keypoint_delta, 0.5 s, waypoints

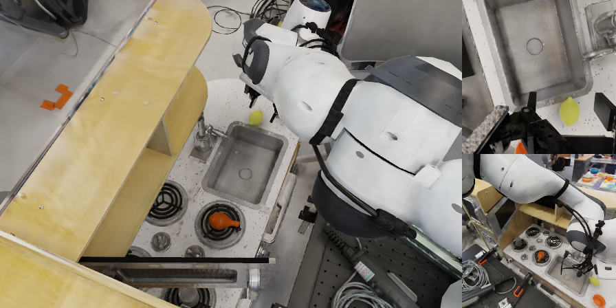R 82 885 637, -25 97 -9, -79 -15 59, 64. Camera 1044, 0 87 50, 100 0 0

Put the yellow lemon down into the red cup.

R542546550499508529494491532
